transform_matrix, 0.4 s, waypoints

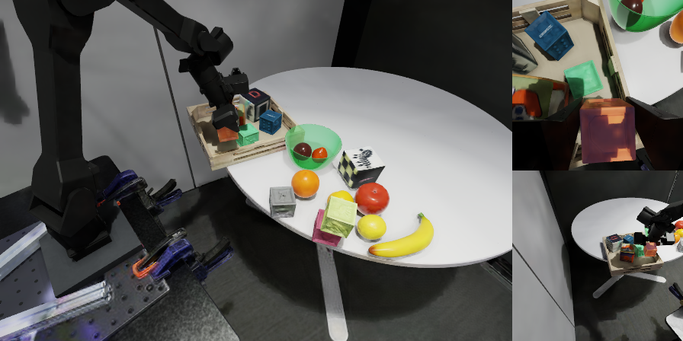R 417 99 107, 35 -21 -91, -52 -85 0, 49. Camera 73 -383 501, 47 53 -70, 75 -66 0
matrix: 0.781 -0.519 0.348 0.417 -0.474 -0.855 -0.212 0.099 0.408 0.001 -0.913 0.107; gripper: 0.049

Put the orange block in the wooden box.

matrix: 0.852 -0.324 0.412 0.402 -0.285 -0.946 -0.154 0.153 0.440 0.014 -0.898 0.111; gripper: 0.045
